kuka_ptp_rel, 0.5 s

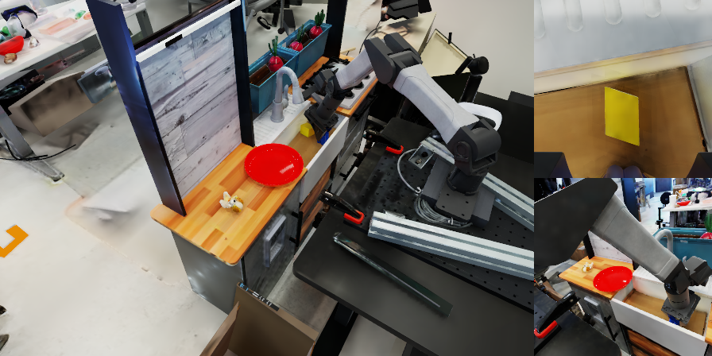R joints -31 170 118 -18 -9 -19, 451 -257 40, 36 -3 -93, -18 -98 -3, 32. Camera 90 680 880, 37 -57 -74, -84 -54 0

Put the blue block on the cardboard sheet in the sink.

PTP_REL {A1 -0.08, A2 0.47, A3 0.82, A4 -0.38, A5 -0.29, A6 0.02}
GRIP(22.4)
